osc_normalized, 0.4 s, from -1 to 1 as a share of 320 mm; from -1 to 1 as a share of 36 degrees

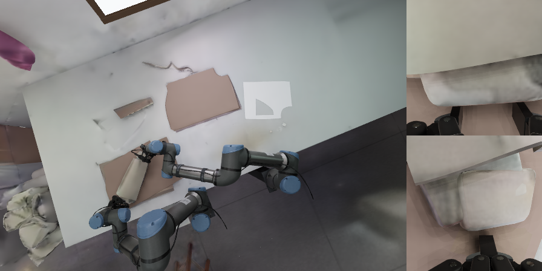R 552 520 23, 8 49 -87, 77 52 37, 0. L 259 803 27, 0 0 -100, -76 -66 0, 48. Camera 409 122 1238, 8 -3 -100, -37 -93 0

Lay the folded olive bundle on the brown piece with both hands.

[-0.011, 0.011, 0.001, 0.000, 0.000, 0.000, 1.00, 0.012, -0.015, 0.000, 0.000, 0.000, 0.000, -0.10]
